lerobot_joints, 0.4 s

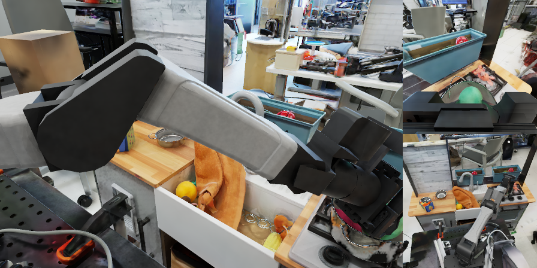R joints -36 175 141 6 0 0, 575 -424 247, 71 -52 -47, -59 -81 0, 47. Camera 117 -406 599, 68 56 -47, 64 -77 0
{"j1.pos": -36.4, "j2.pos": 175.0, "j3.pos": 141.3, "j4.pos": 5.8, "j5.pos": 0.0, "j6.pos": 0.0, "grip.pos": 64}

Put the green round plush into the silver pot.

{"j1.pos": -36.2, "j2.pos": 174.9, "j3.pos": 140.9, "j4.pos": 6.0, "j5.pos": 0.0, "j6.pos": 0.4, "grip.pos": 4}
